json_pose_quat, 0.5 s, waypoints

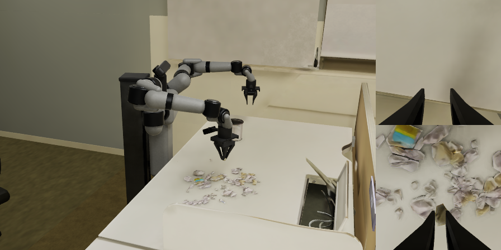R 352 -343 127, -1 0 -100, 67 75 0, 12. L 470 419 130, 0 -1 -100, -100 0 0, 28. Base. Camera 394 -1880 823, -12 93 -34, 99 12 0
{"right": {"position": [0.352, -0.343, 0.127], "rotation": [0.004, -0.357, -0.934, 0.000], "gripper": 0.012}, "left": {"position": [0.470, 0.419, 0.130], "rotation": [0.001, 0.708, -0.707, 0.003], "gripper": 0.028}, "base": [0.000, 0.000, 0.000]}

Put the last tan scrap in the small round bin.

{"right": {"position": [0.365, -0.152, 0.135], "rotation": [0.006, -0.365, -0.931, 0.002], "gripper": 0.005}, "left": {"rotation": [0.002, 0.707, -0.707, 0.002]}}
